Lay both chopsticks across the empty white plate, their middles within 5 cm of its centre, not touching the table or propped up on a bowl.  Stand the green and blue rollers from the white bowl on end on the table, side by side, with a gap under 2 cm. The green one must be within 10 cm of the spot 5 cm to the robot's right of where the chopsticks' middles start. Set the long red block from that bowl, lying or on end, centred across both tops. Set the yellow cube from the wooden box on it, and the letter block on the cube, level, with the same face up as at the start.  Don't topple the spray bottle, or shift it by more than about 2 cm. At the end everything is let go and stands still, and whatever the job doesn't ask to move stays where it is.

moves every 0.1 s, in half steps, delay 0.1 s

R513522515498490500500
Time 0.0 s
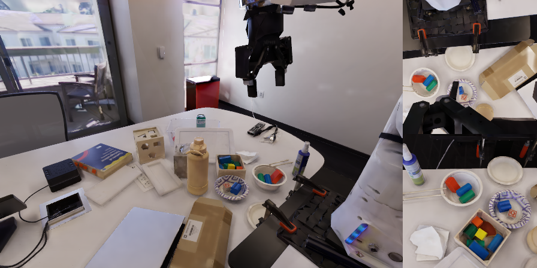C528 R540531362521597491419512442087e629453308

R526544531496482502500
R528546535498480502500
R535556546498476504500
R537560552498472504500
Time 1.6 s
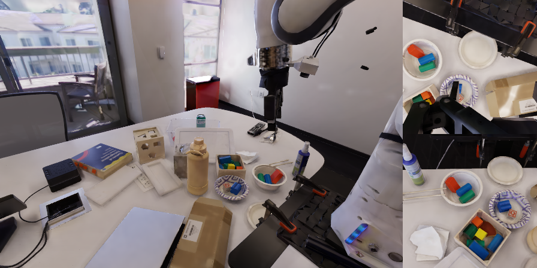C528 R558563386520598493456502410087e627450317

R538570574494466504500
R538568574494466504500
R538568576496466504500
R538568578496466504500
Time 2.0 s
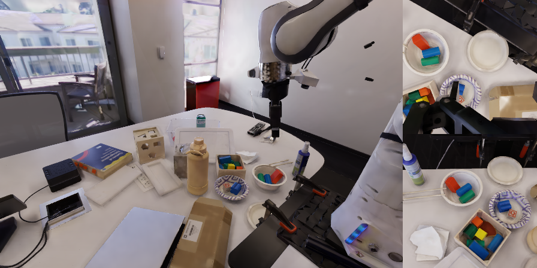C528 R564573395519598493471498404087e622447324

R538568578496466504500
R538568580496466502500
R539568582496466502500
R537566586496466502500
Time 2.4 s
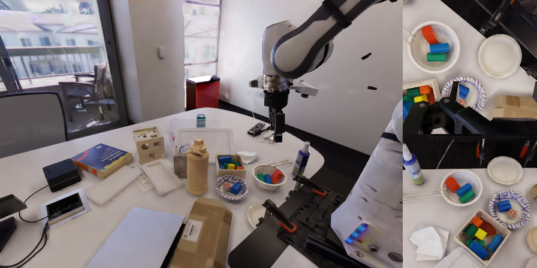C528 R569583404518598493487496401087e615446333

R537566590496466502500
R537566594496466502500
R537566594496466502500
R528550577498474500500
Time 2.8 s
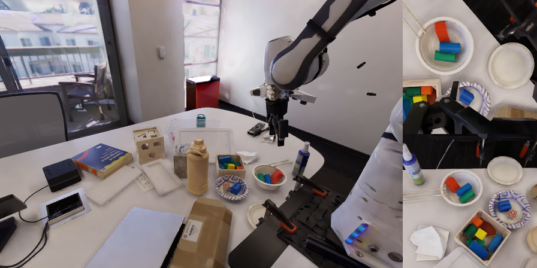C528 R574592413516598493503493400087e608446344

R528550577498474500467
R528552579498472502467
R533558586496468502471
R528548571498476502482
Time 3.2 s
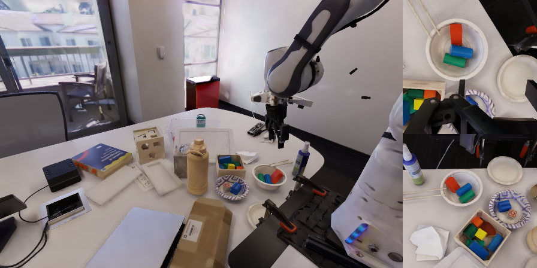C528 R578599422517598494516491402068e601448355

R528552573496476502492
R528556575496474504500
R531562582496472504500
R526550571498478504500
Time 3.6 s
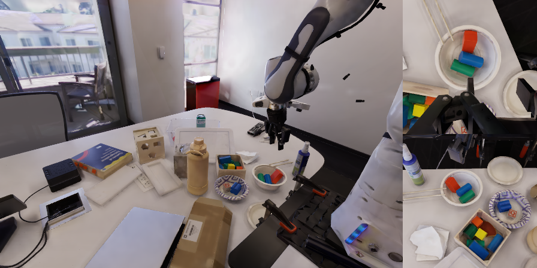C528 R582607429517598493529489405055e595452365

R526556571498478504500
R524560573498474504500
R526568577496470506500
R520554565498478506500
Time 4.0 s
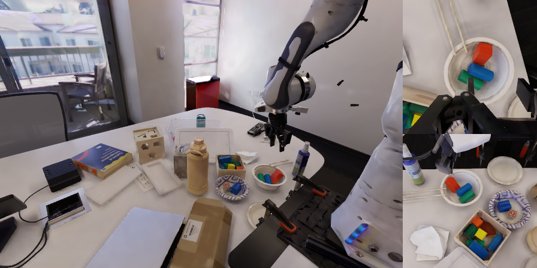C528 R587614437517598493540487409055e592457374

R524558567496478506500
R524562569496474506500
R528568575496470506500
R519554563498478506500
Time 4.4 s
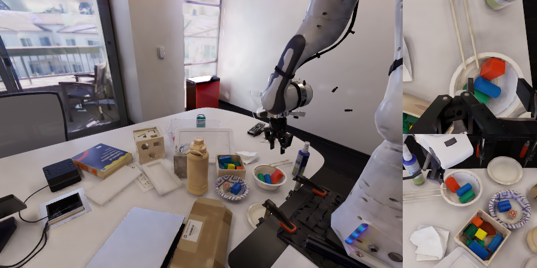C528 R592622444516598493551485415055e591463384

R521556559500482506500
R517554555500484506500
R517550553500484504500
R517546549500486504500
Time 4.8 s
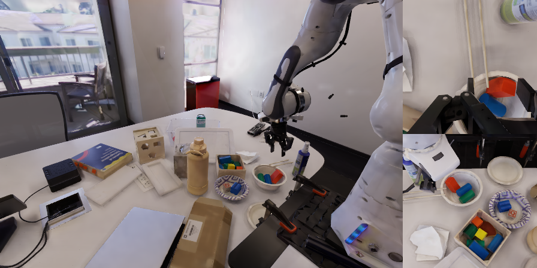C528 R596630450516598492559484421055e592470392

R512536541502490504500
R510530536502492504500
R508526532502494504500
R508522528
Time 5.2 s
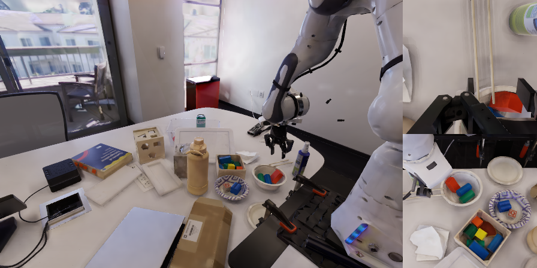C528 R598635453516598492562484423055e592475396

R508520528
R507520526
R507520526
R505520526
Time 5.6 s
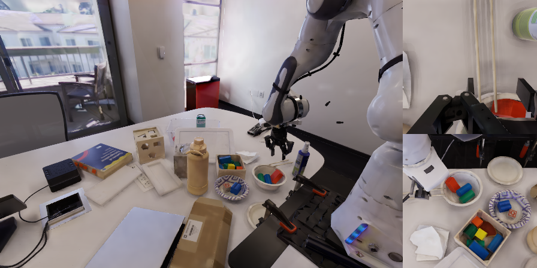C528 R599638455516598492562484424055e593477399

R503514524
R501510522
R499504520
R499502518
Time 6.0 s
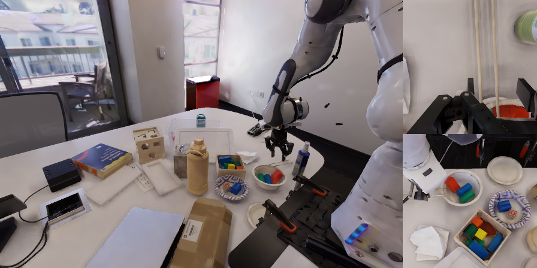C528 R600640455516598492562484424055e593479400

R499500518
R499500518
R501500514
R501502510
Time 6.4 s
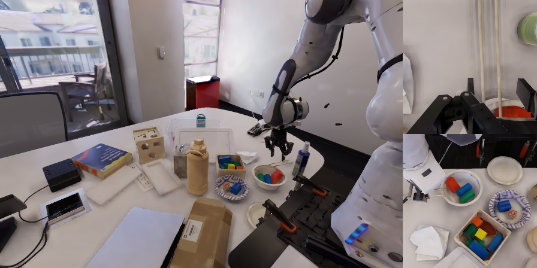C528 R600640457515599493563485424055e594479400

R500502504
hold
hold
hold
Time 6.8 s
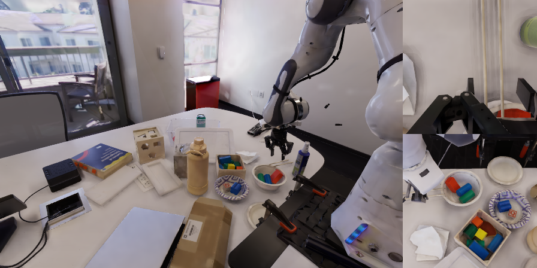C528 R600640458514599493564486424055e595479401

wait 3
R508500498
R512502495500502500500
R514512495
R514522495
R512528495
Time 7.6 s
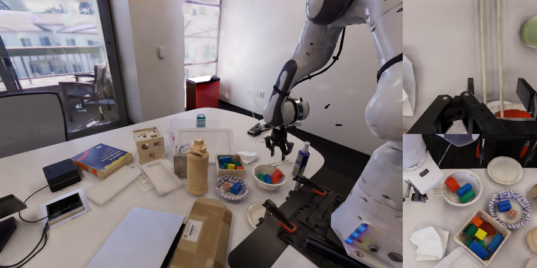C528 R601641458514599493563486424055e595480401

R510532497
R506524500
R504522504
R504520504
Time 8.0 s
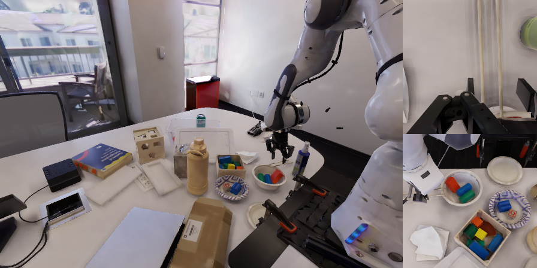C528 R602645457514599493563486424055e595482403

R504516504
R504516502
R504516502
R504516502
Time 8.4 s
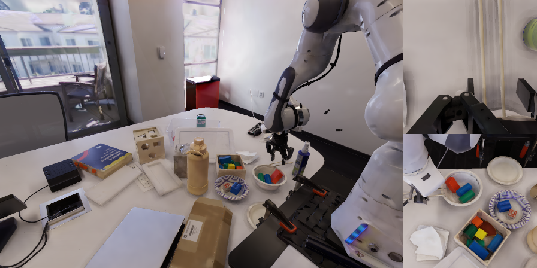C528 R602647457514599493563486424055e595484404

R504516500
R504512500
R502508500
R502504500
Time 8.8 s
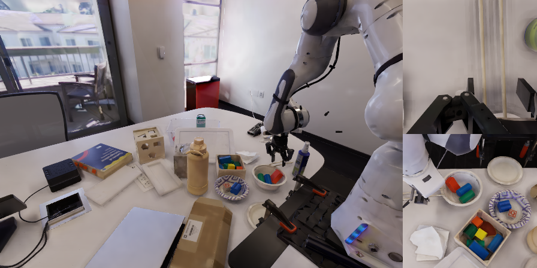C528 R602649456514599493563486424055e595486405

hold
hold
hold
hold
hold
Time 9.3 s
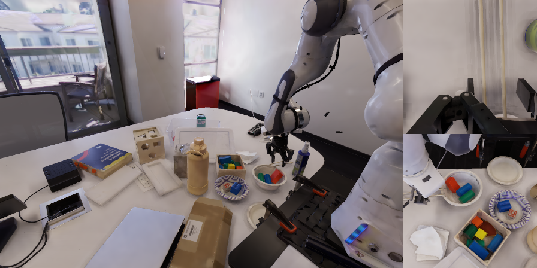C528 R603649457514599493563486424055e595486405

hold
hold
R500500500500502500460
R500500500500502500460
R500500500500502500460
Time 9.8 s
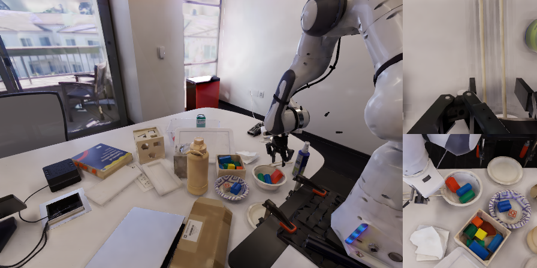C528 R603649457514599493563486424046e595486405

R500500500500502500460
R498500500500500500470
R498500500500500500480
R498500500500500500490
